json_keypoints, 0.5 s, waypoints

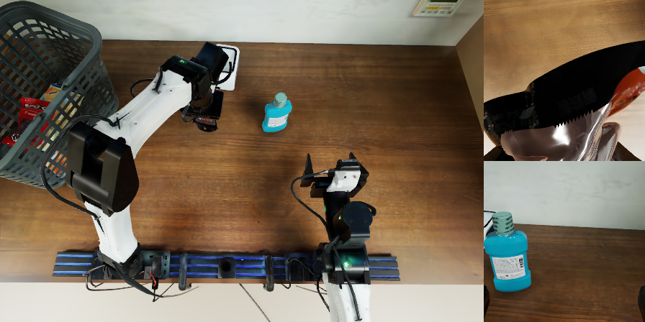R 243 -243 182, 100 1 -9, 2 -100 4, 96. L 396 68 130, 27 0 -96, -10 -99 -3, 47. Camera -29 -26 843, 37 -1 -93, 1 -100 1
{"right": {"points": [123.7, -244.7, 192.4, 242.3, -185.4, 180.0, 244.2, -300.9, 184.2]}, "left": {"points": [364.2, 68.3, 245.7, 392.8, 35.1, 129.1, 399.8, 101.4, 131.0]}}

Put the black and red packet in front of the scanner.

{"right": {"points": [123.7, -244.7, 192.3, 242.3, -185.4, 180.1, 244.2, -300.9, 184.2]}, "left": {"points": [382.2, 37.3, 198.5, 417.4, 32.8, 83.2, 418.8, 57.1, 85.3]}}
